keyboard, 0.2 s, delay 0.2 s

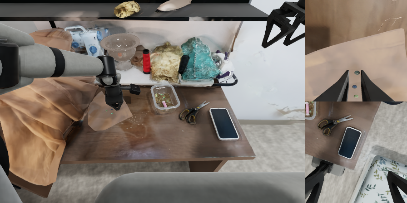R 354 188 416, -15 98 13, 93 9 35, 89. L -156 508 455, 1 100 0, 21 0 -98, 16. Base. Camera 527, 0 72 69, 100 -1 0

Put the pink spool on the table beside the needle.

L> a1
